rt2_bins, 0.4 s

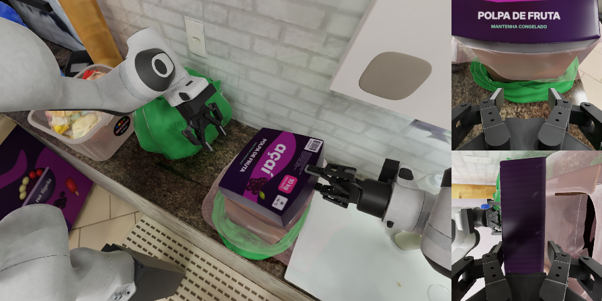R 458 -96 306, 7 93 -36, -3 -36 -93, 55. L 467 194 257, -6 -62 -79, -100 10 0, 59. Camera 158 -13 793, 46 25 -85, 49 -87 1

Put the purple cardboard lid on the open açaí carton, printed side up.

0 129 128 107 128 128 128 209 127 116 114 128 128 128 76
